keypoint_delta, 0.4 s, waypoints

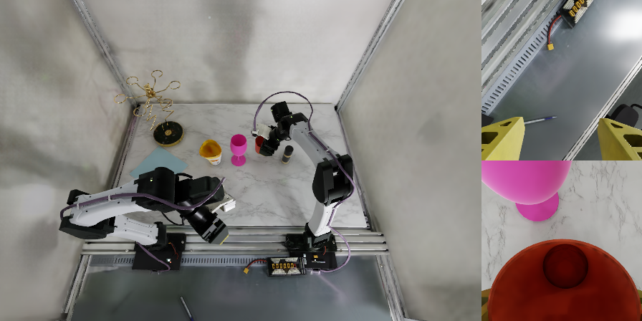R 112 805 547, -38 90 22, 28 -11 95, 64. L -59 652 138, 43 86 -26, 60 -49 -63, 52. Camera 948, 1 87 50, 100 -1 0

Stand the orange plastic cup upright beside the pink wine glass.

R515574510525501509503520431 L519575419359544489427504515
